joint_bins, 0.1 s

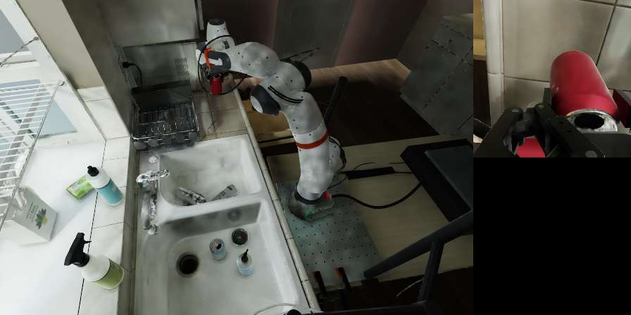R joints -36 30 -34 -82 16 119 8, 341 -657 137, 4 -19 -98, 98 19 0, 66. Camera 398 486 900, -9 -61 -78, -99 15 0

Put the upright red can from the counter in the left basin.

128 128 128 128 128 128 128 191
